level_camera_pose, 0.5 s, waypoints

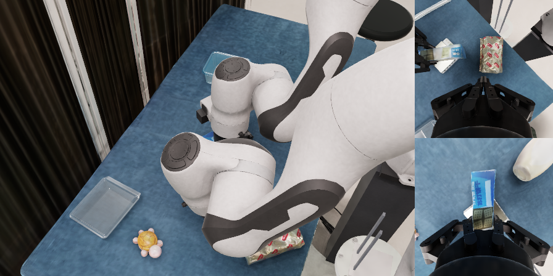R 51 889 624, 0 100 0, 86 0 51, 39. L 44 828 421, 27 96 12, 39 1 -92, 1. Camera 942, 0 78 62, 100 0 0
R513722406500600500586500551039 L511707355527596512539501408001

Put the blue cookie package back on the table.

R513716406500600500586500551039 L511707355527596512538501408000
